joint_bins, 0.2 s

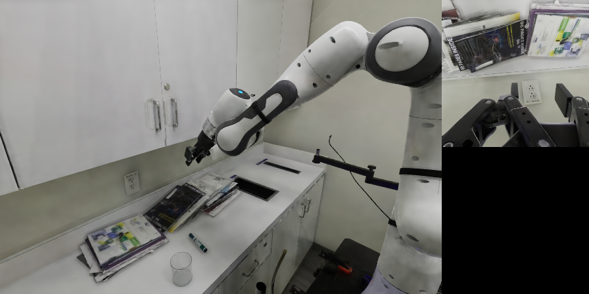R joints 5 6 4 -128 -4 171 11, 672 111 423, 59 9 -80, -3 100 9, 48. Camera 28 595 760, 67 -66 -33, -70 -71 0

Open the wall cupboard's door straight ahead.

129 113 127 132 134 121 118 152
